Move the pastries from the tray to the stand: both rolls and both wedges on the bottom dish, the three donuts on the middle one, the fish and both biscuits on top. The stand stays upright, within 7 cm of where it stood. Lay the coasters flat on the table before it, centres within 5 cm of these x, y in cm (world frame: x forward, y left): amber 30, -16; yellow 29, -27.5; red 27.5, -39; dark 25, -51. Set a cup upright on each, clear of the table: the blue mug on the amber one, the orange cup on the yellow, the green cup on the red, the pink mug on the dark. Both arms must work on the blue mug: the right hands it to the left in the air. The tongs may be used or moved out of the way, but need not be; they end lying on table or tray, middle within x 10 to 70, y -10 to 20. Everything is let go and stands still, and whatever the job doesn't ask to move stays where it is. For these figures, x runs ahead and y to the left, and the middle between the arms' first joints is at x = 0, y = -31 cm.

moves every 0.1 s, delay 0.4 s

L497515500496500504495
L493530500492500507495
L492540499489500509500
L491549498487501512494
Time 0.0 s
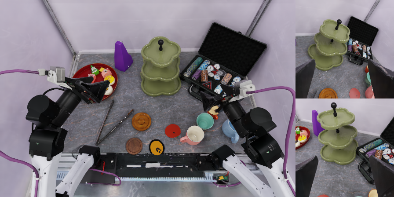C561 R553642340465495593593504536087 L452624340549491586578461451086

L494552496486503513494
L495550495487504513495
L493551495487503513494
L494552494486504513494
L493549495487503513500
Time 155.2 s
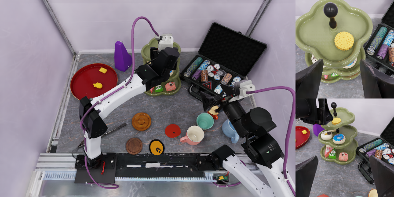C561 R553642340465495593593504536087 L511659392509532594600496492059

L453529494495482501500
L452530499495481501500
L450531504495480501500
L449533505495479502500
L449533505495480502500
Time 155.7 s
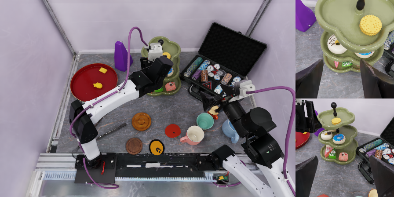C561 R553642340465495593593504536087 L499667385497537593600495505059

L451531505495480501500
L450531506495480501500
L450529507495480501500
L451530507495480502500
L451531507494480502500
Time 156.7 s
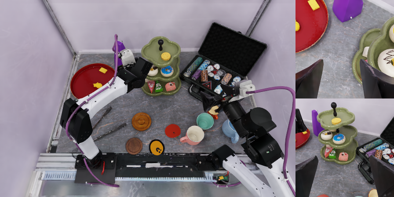C561 R553642340465495593593504536087 L467683391463546580588489547059

L453545506490481504500
L453543506490481504500
L454541505490482503500
L455540505490482503500
L457537506491483502500
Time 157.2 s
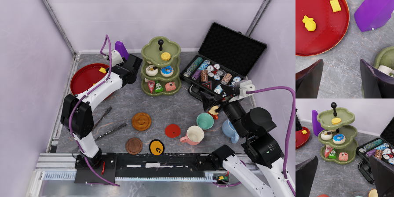C561 R553642340465495593593504536087 L451691396448550569575488565059

L461533507491484501500
L471526505492488501500
L476524503492489501500
L481524501492491501500
L481524500492492501500
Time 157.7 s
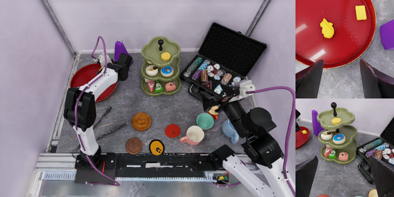C561 R553642340465495593593504536087 L434702399434554552558492581059

L481525499492492501500
L483523498491493501500
L487520499492494501500
L489519499492495501500
L489519497492496502500
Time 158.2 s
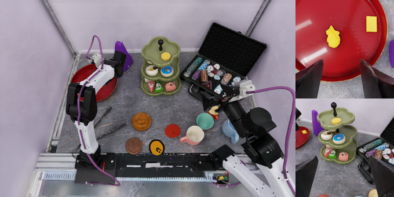C561 R553642340465495593593504536087 L425707402429556542547493588059

L488520497491496502500
L488520497491496502500
L491518497492496502500
L493517495492497502500
L495515495492498502500
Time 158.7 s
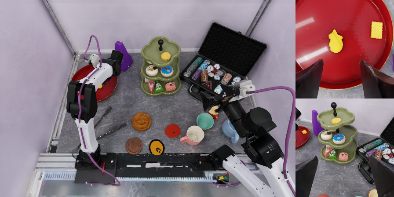C561 R553642340465495593593504536087 L422709403428557539543493590059

L496515495492499502500
L496514495493499502500
L496515495492499502500
L496514495493499502500
L497509496495499501500
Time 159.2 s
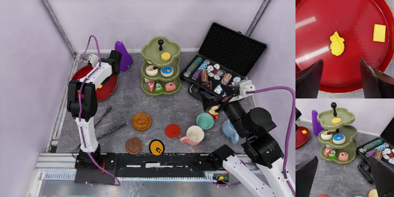C561 R553642340465495593593504536087 L420710404427558537540494591059

L498503497
L499498499
L500497501
L500497501
L501498501
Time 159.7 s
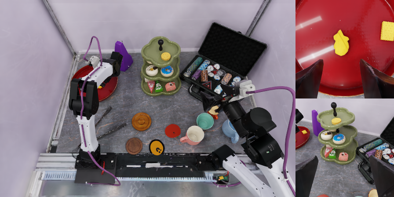C561 R553642340465495593593504536087 L419714403426559532540501592059

L500498501
L500498501
L500498501
L500498501
L500498501
L500498501
L492508508
L483517515501501500500
L479529518
L480542516499503501500
L488551508496504501500
L495552503496504501500
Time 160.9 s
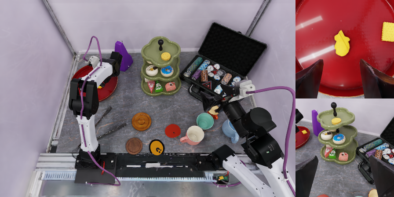C561 R553642340465495593593504536087 L418714404426559532539498592059

L499541501497504500500
L499532500498503500500
L498525498
L498523497
L499521495497501500500
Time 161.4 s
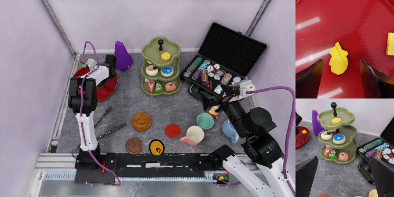C561 R553642340465495593593504536087 L411726407425558533539498592059

L500519494496501500500
L500518493496501501500
L500517493496501501500
L500517493496501501500
L500516493496501501500
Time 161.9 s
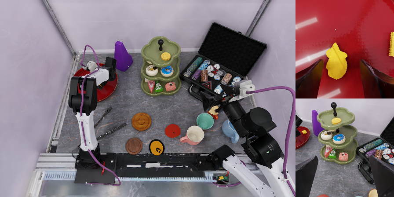C561 R553642340465495593593504536087 L411728408426558534540496592059

L500516494496501501500
L500514494496501501500
L500509496497501500461
L500503499499501500461
L501501499499501500471
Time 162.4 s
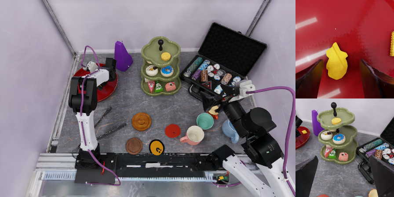C561 R553642340465495593593504536087 L411730407426558534540497592059

L501501499499501499487
L501501499500500499487
L501501499500500499487
L502484498
L503467498
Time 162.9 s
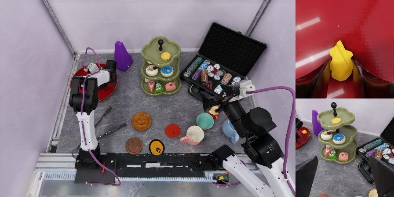C561 R553642340465495593593504536087 L410733407426558533541500591034

L507452496
L510436496
L508440500503500500490
L506451502505500500490
L506468500504500500490
L504479500
L504479502504499500490
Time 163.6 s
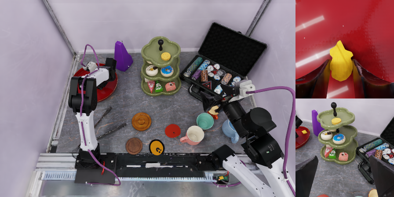C561 R553642340465495593593504536087 L411725405426560531541503591034

L505479503504499500490
L504479505505500500490
L503481505505500500490
L500487503504500501490
L499494502
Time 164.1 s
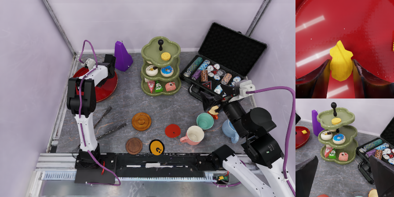C561 R553642340465495593593504536087 L411722404426560530541504591034

hold
L498502500
L498502500
L498502500
L499502500
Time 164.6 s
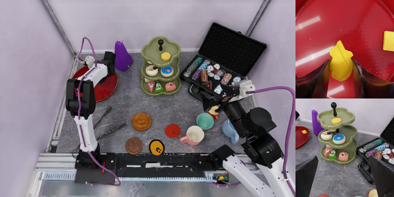C561 R553642340465495593593504536087 L412716405427559533541499591034

L499503500
L499503500
L500503500
L500503500
L500504500
L509497500500508500490
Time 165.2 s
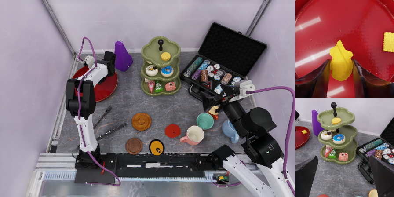C561 R553642340465495593593504536087 L412716405426559533541500591034

L518489501500515500490
L526483500500522500490
L531471502502527499490
L533466505504529497490
L533468506504530497490
L534472507503531497490
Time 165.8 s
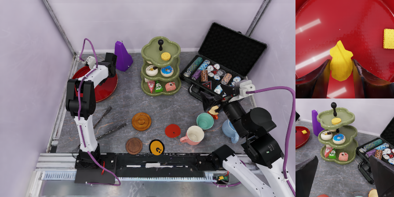C561 R553642340465495593593504536087 L415716404428557538548502588034

L536476507502532498490
L537476506502532498490
L538474506502533498490
L539473505503533498490
L539472505503534498490
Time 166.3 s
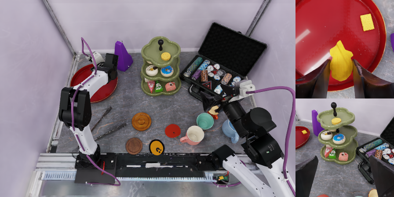C561 R553642340465495593593504536087 L424706404441556559570499571034

L540473504503534498490
L541474503502534498490
L541474502503534498490
L542473501503535498490
L543470502504535498490
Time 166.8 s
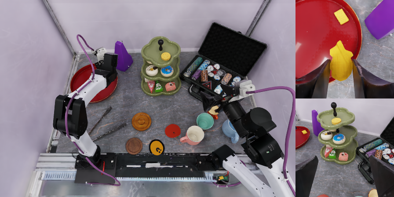C561 R553642340465495593593504536087 L434697405463554575589499545034

L543467502504535497490
L545464502505536497490
L545460502506536497490
L545459499506536497490
L544460497505536497490
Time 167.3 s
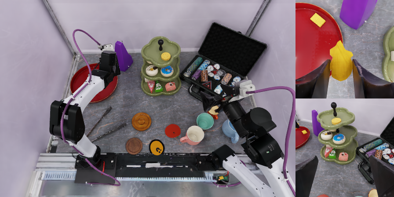C561 R553642340465495593593504536087 L446691405492555583599499510034

L544461496505536497490
L544463495504536498490
L543467494504536498490
L543472493502536499490
L543478493501537499490
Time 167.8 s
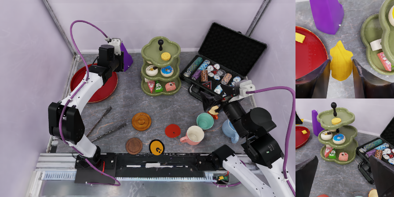C561 R553642340465495593593504536087 L458680407521551583597498477034

L543482492500537499490
L547483495500536499490
L550483498500535499490
L553487503500529498490
L553494506499525498490
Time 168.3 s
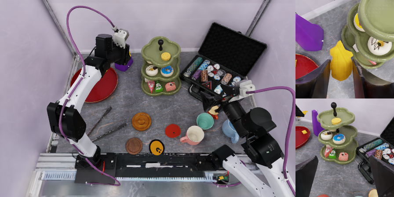C561 R553642340465495593593504536087 L468668407545548576586501449034

L548502507498518498490
L543504510498514498490
L537504511498510497490
L534502511498508497490
L525500506498507497490
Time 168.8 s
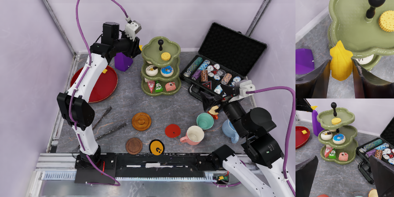C561 R553642340465495593593504536087 L483662412563547562569503427034

L522501505498506497490
L519503504498505497490
L518502505498504497490
L515507503498504497490
L512510500498504497490
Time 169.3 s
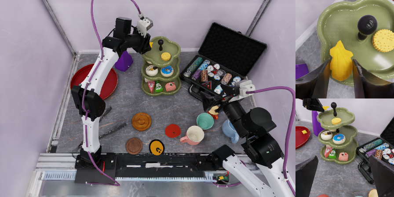C561 R553642340465495593593504536087 L495664418567547557564503423034

L509511498498504497490
L508511498498504497490
L508505498500504496490
L508501499502504496490
L508501498502504496490
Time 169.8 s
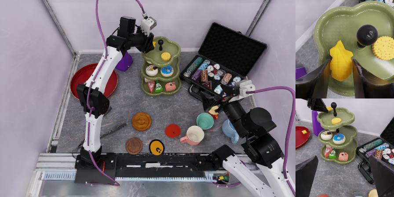C561 R553642340465495593593504536087 L498667420567549556563502422034

L508493497503504495490
L507492495502504496490
L506492494501504496490
L506492493500504496490
L506492493500504496490
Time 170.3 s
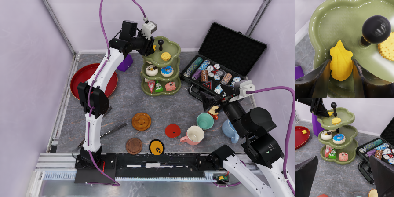C561 R553642340465495593593504536087 L499672421567550556563502423034

L506492493500504496490
L506493493500504496490
L505493493500504497490
L505493494500504497490
L503493496501503498490
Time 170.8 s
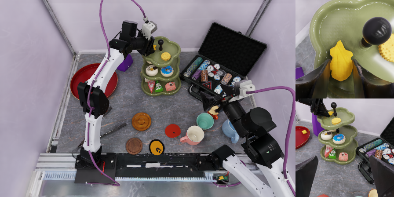C561 R553642340465495593593504536087 L499672421567549556564502423034

L502494498
L500494500
L499495501
L499496501
L499497502
